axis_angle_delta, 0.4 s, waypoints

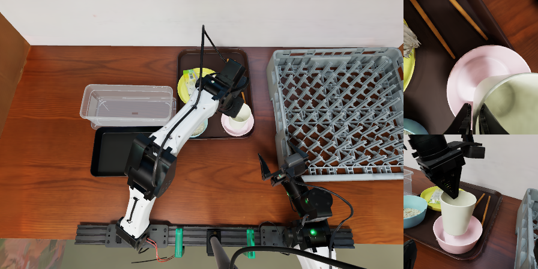R 245 -176 183, 92 39 -8, 40 -91 13, 91. L 415 -59 128, 26 -32 -91, -55 -83 13, 6. Camera 38 35 903, 34 1 -94, 1 -100 -1

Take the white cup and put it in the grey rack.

right position: 3.0 4.7 0.8; rotation: -0.01 0.35 0.94 19.0
left position: -1.3 2.7 4.2; rotation: -0.85 0.52 -0.02 14.1; gripper: 0.0
